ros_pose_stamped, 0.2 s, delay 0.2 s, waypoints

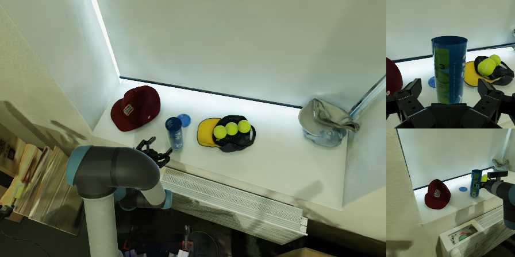R 524 -21 160, 79 -56 -24, -58 -82 0, 85. Camera 5 -172 1293, 46 1 -89, 0 -100 -2
pose: {position: {x: 0.5242, y: -0.0212, z: 0.1602}, orientation: {x: 0.751, y: -0.238, z: 0.587, w: 0.186}}
gripper: {position: 0.0849}

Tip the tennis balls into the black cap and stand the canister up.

finished: true
